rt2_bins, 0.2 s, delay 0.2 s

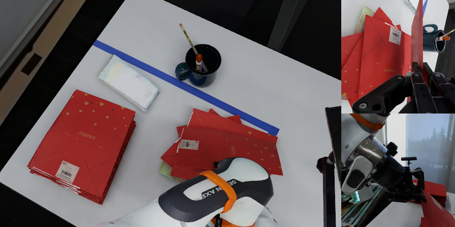R 376 -254 231, 68 26 -69, 71 0 70, 10. Camera 50 -183 1251, 40 5 -91, 12 -99 0

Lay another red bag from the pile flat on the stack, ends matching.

0 131 146 132 128 128 149 254
